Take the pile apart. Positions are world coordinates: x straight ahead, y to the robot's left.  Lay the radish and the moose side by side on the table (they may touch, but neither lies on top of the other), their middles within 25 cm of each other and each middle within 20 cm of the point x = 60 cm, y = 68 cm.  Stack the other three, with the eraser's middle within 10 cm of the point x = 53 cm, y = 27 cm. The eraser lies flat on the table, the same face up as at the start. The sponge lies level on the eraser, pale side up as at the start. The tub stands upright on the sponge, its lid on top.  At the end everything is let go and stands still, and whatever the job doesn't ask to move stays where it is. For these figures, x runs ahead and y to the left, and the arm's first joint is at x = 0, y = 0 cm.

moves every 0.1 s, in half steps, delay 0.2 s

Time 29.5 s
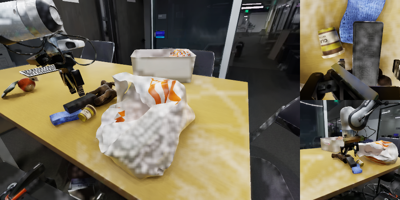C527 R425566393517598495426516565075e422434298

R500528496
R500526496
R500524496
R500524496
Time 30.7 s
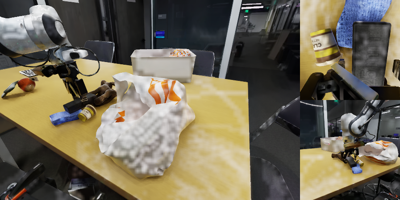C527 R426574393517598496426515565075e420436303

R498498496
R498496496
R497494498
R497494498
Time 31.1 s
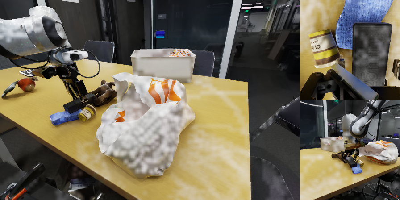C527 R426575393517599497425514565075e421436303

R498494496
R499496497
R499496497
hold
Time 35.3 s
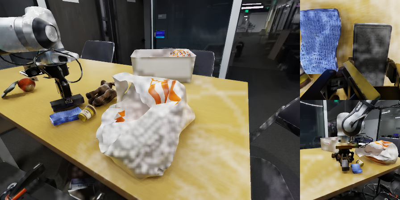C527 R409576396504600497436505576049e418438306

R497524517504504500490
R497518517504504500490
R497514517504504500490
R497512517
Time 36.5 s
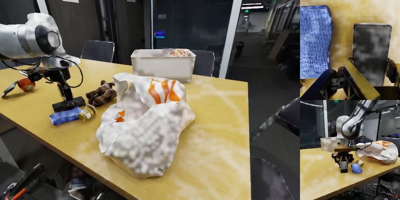C527 R409580399504600499437503578049e417440309

hold
R501498498500500500526
R501498498500500500526
R501496498500500500526
R501494498500500500520
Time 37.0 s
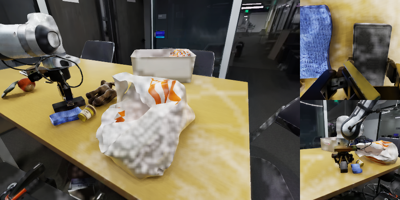C527 R409580399504600499437503578052e417440309

R499470497500500500511
R499446497
R499426497500512500500
R504414493499522502500
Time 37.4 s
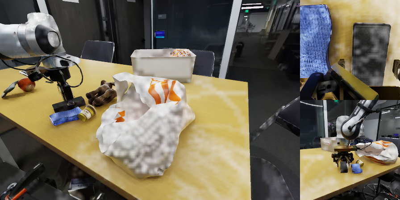C527 R409579399503600499437503578074e417439308

R511412493498536503500
R518416492498544503500
R529424493497550505500
R534430496499552506500
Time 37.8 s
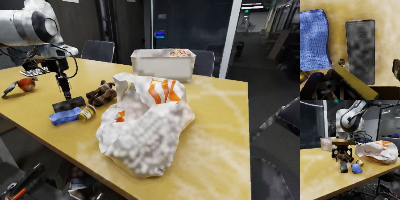C527 R408569401502600500447501585074e419437304

R543438501499554506500
R546444503498554508500
R553454505496554507500
R555460508496554507500
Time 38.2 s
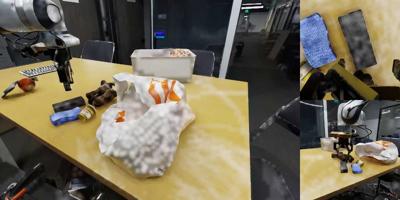C527 R413560403499600502471498596074e421435299

R559468510498554508500
R558474512498554508500
R559478513498552508500
R559478513498552508500
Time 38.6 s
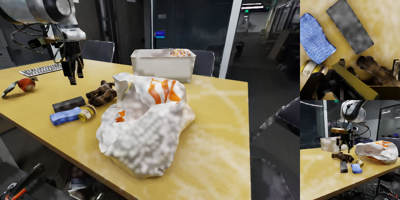C527 R422555406496600503498497600074e423434298

R558480515498554508500
R559482517496554507500
R559486517496554507500
R560488520496554507500
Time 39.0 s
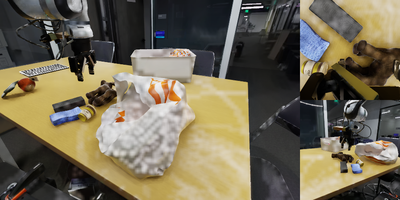C527 R431552409493600506525496597074e425434298

R542494515496538507500
R538496515494534506500
R534496513495532504500
R533496514495532504500
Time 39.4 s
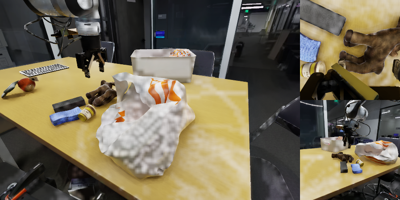C527 R439550412492599509548496588074e427434299

R526496510495524504500
R523498508495520504500
R519498506495518504500
R519498506496518502500
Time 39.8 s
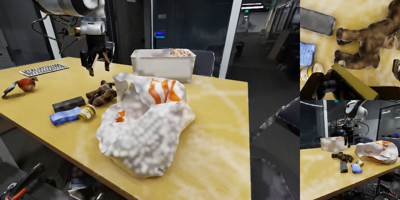C527 R443549414491599510560497580074e428435301

R520498505496516502500
R520498505496516502500
R520498505496516502500
R516498504496512502500
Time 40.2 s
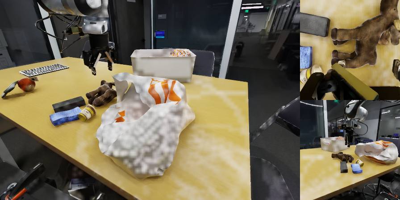C527 R446548415491599511567498575074e428435301

R511500501496508502500
R504500500496504502500
hold
hold
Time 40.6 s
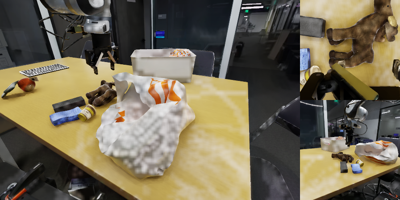C527 R448548416491599511571498571074e428436302

hold
hold
hold
hold
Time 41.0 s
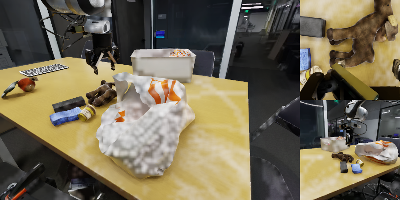C527 R448548416490599511571499570074e428436302

hold
hold
hold
hold
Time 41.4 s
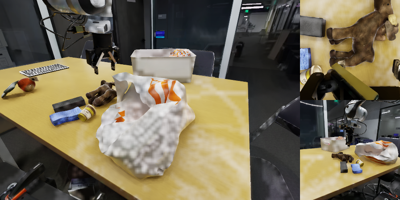C527 R448548416490599510571500570074e428436303

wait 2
R499520502
R496538502
R494568506
R494588510
R496578511
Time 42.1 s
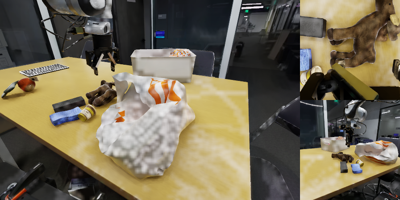C527 R448550416490599509572501570074e428437304

R494576510504496498500
R494566510505496498500
R492556509505494498500
R495540509504494500500
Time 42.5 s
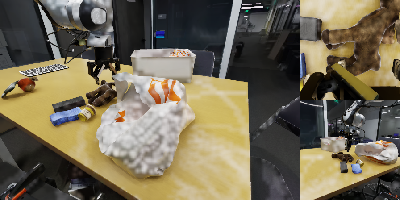C527 R447562417490599508572502569074e427440310

R496534507504496500500
R498530508506496501500
R500526509507496499500
R501524507505496498500
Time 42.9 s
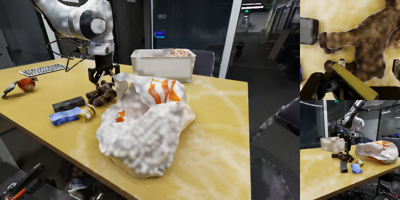C527 R446568417490599507572502569074e426442314

R500524504505496498500
R499522506504496500500
R499522506506496501500
R499522506506496501500
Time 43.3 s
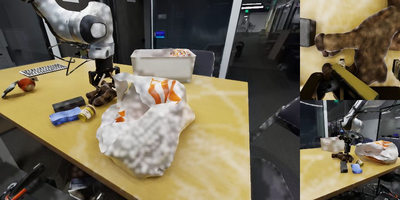C527 R446571418491599507572502569074e425444315

R502516505506496501500
R502512505505496498500
R502506505505496498500
R502504505505496498500
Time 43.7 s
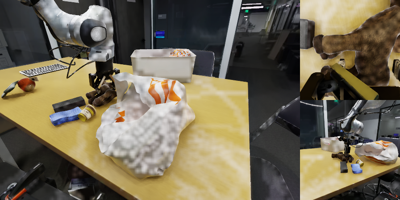C527 R446574418490599507572502569074e425444317

R502502505504496500500
R502502505504496500500
hold
hold
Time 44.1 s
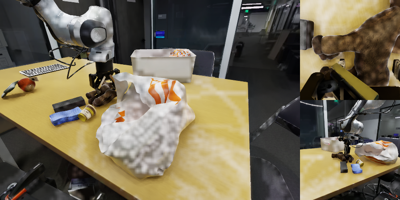C527 R446574418490599508572501570074e425445317

hold
R500502496
R498502495
R498500496
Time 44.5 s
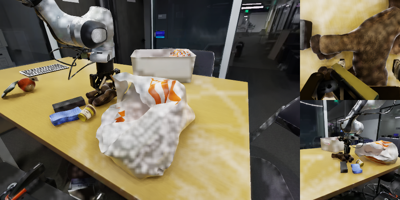C527 R446574419490599509571500571074e426445317

hold
hold
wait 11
R499498497500500500460
R499498497500500500460
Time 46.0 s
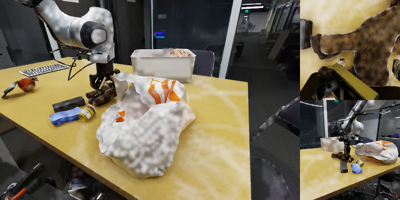C527 R446574419490599509571500571074e426445317

R499500497500500500460
R499502497500500500460
R500504496498500499460
R502504497500500500460
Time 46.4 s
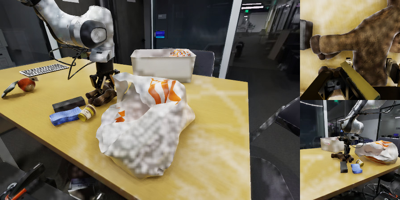C527 R446574419490599510571500571056e426444317

R501504498500500500460
R501504498
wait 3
R502480501
R502458501
R496422502
R491388504
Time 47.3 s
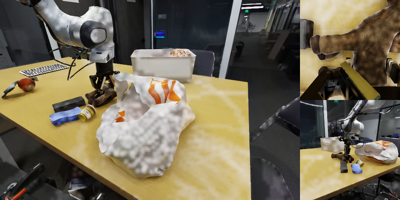C527 R446574419490599510571500571055e426444316

R462370515
R435364530
R419398541
R414436546
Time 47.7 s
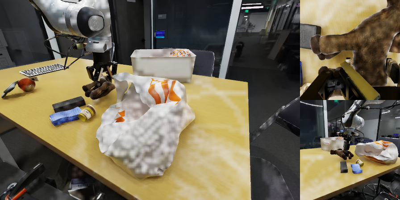C527 R443562420489599511570500571055e426441311

R418470548495504497490
R443488539496504495490
R445498545494504494490
R444500551496502495490
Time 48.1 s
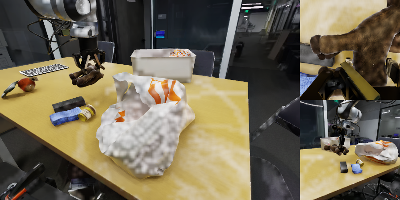C527 R429551425488599512570500571055e423439308

R432500558496502495490
R445500552496502495490
R442500554496502495490
R438500557496502495490
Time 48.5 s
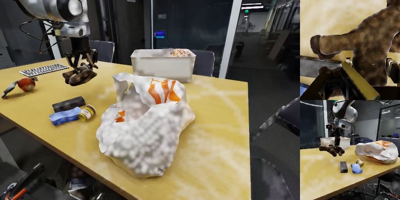C527 R419551429488599512570500571055e420441311

R429500561496502495490
R443500552496502495490
R439500555496502495490
R436500556496504495490
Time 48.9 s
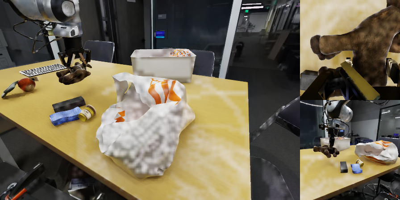C527 R409552434489599511570500571055e417444315

R428500562498504496490
R442500554
R439502555
R435502557496502495490
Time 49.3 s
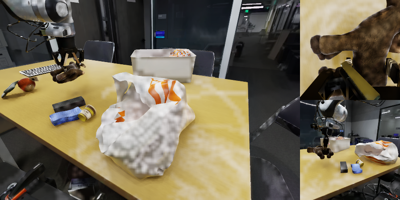C527 R398552439488599511570500571055e414447319

R426500561496502495490
R440500553
R436506556
R432512558
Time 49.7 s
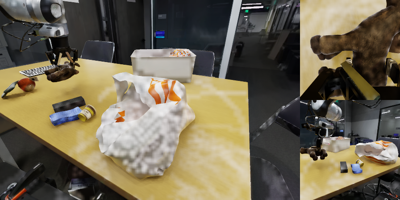C527 R388552444488599511570501571055e410452323

R423514562
R439512555
R444530553
R448546551
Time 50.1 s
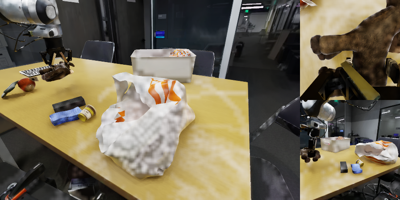C527 R379553448488599510570501571055e407457327

R451556550
R463546541
R473546535
R483542530
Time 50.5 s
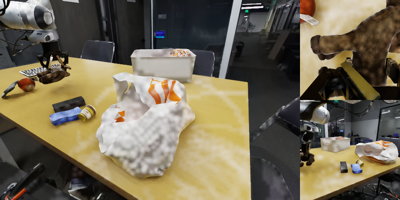C527 R370559453489599510570501571055e403465332

R488538525
R489532524
R490528522
R492524523
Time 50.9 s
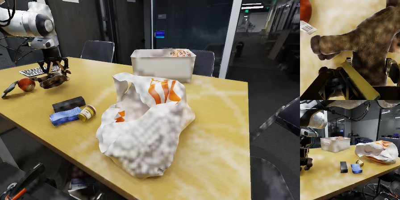C527 R368566455490599509570501571054e401471335

R493520521
R494514522
R493514521
R493516521
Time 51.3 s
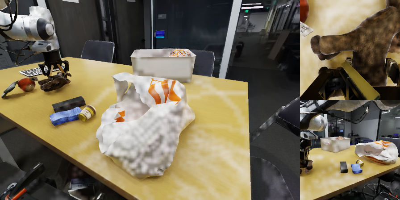C527 R368570455490599508570501571054e401473336

R493518521
R493516521
R493512521
R493506521
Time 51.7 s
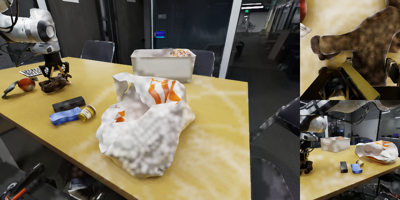C527 R367572455490599508570501571054e401474337

R493502521
R493502521
R493502521
R495502518
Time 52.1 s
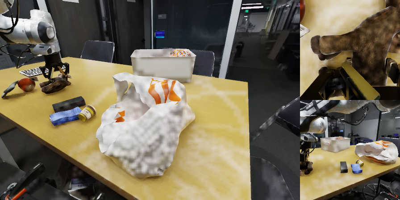C527 R367573455490599508570501571054e401475337

R498502515
R501500510
R502500504
hold
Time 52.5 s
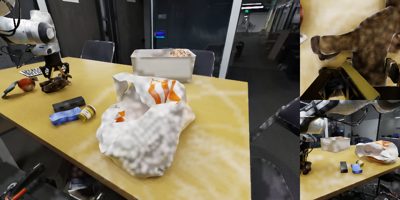C527 R366573457490599510571500570054e401476338

R502500497
R501500494
R501498494e491498495
R501498494
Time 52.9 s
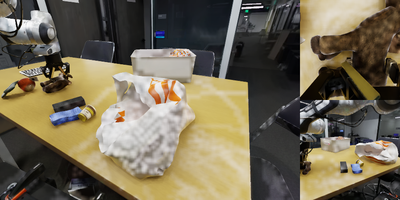C527 R367573458490599510571500570054e401477338

R501498494
R498500495
R498500496
hold
hold
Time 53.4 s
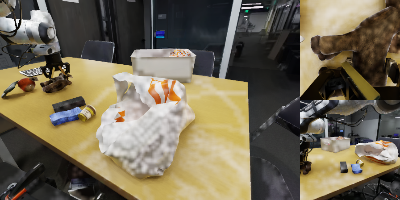C527 R367573458491599510571500570054e400477338

hold
hold
hold
R501500498500500500529
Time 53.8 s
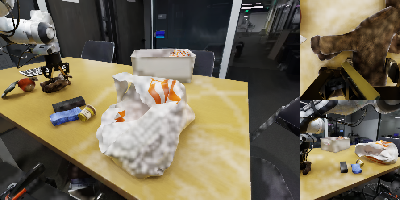C527 R366573457491599510571500570054e400477338

R501498498500500500529
R501496498500500500529
R501494498500500500522
R505470496500500500514
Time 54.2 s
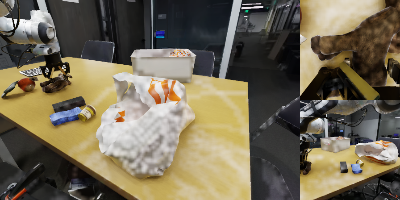C527 R366573457491599509571500570065e400477338

R506444494500500500505
R515406481500486500500
R521374468499472497500
R540372438498460495500
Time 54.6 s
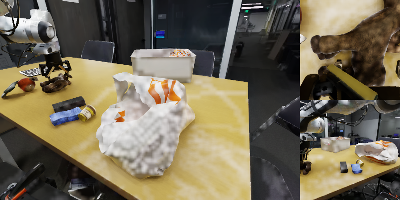C527 R367571458491599510571500571083e400476337

R559386409498452495500
R569426390498454492500
R574462379496456491500
R566486379498460492500
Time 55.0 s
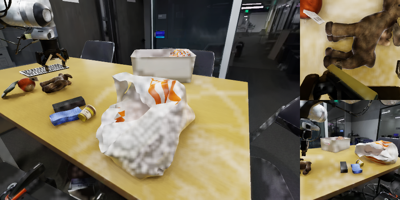C527 R370554453490599509556499583083e402466332

R560498382499460493500
R558504386501460494500
R556502389503460495500
R556500389503460495500
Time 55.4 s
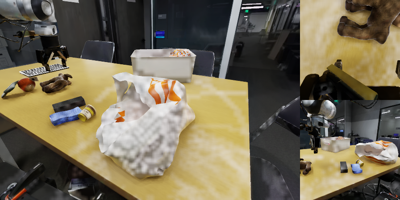C527 R380552440491600504538500592083e407453323

R553498390503460495500
R552496392505460496500
R552496392506460494500
R552496392506460494500
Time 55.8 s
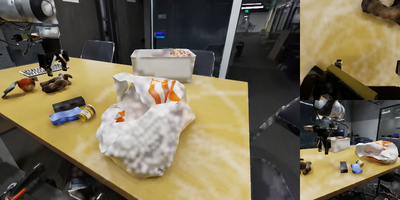C527 R388554427492600501521500598083e411445315

R551496393506460494500
R551496393506460494500
R551496393506458494500
R552498396506458494500
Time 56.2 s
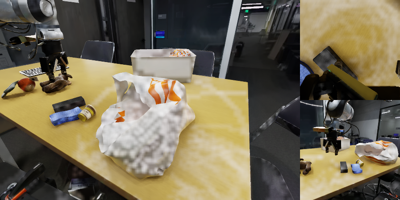C527 R396555414494600500502501600083e415439307

R552498396506458494500
R553498399506458494500
R552496401507460492500
R550496404508460493500
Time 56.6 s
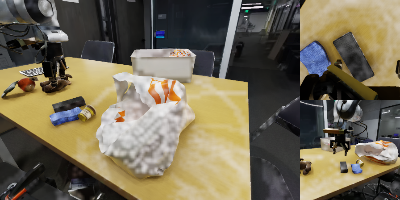C527 R403557401495600498483501599083e420434298

R546496411508464493500
R543494421507468495500
R539494432507472495500
R530492448507478495500
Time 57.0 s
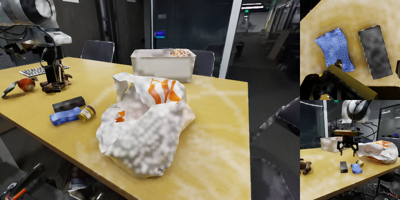C527 R410558389497600497467502594083e423431290

R525494459507480495500
R522494466507484495500
R521494471507484495500
R520494472507486495500
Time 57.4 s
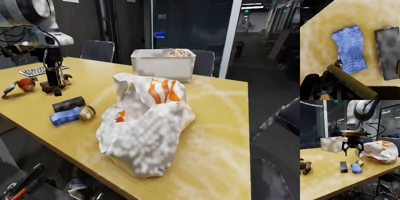C527 R413558382497600497458502591083e426430284

R521494475507486495500
R521494475507488495500
R521494475507488495500
R518492480507490495500
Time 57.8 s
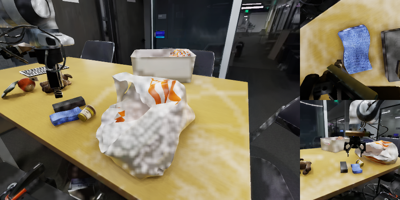C527 R415559379498600497454502589083e427429281

R513492485507492495500
R510492490507494495500
R510492494507494495500
R510494494507494495500
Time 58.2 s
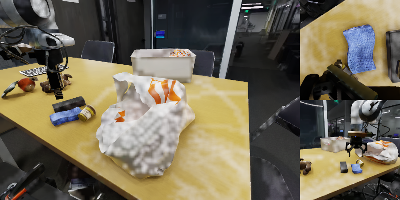C527 R416559377498600497451502587083e428429279

R509494496507494495500
R506494494505496496500
R503494495
R500496496
